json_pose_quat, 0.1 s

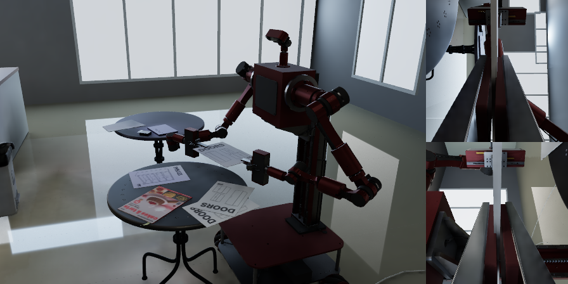R 356 -169 132, -47 88 0, 0 0 -100, 2. L 238 79 130, 39 -92 0, -1 0 100, 2. Camera 988 1677 873, -32 -88 -34, -94 34 0
{"right": {"position": [0.356, -0.169, 0.132], "rotation": [0.688, -0.684, -0.173, 0.170], "gripper": 0.002}, "left": {"position": [0.238, 0.079, 0.130], "rotation": [0.694, 0.692, 0.141, 0.144], "gripper": 0.002}}

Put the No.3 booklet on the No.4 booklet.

{"right": {"position": [0.358, -0.172, 0.132], "rotation": [0.690, -0.683, -0.171, 0.169], "gripper": 0.000}, "left": {"position": [0.238, 0.080, 0.131], "rotation": [0.694, 0.691, 0.141, 0.144], "gripper": 0.000}}
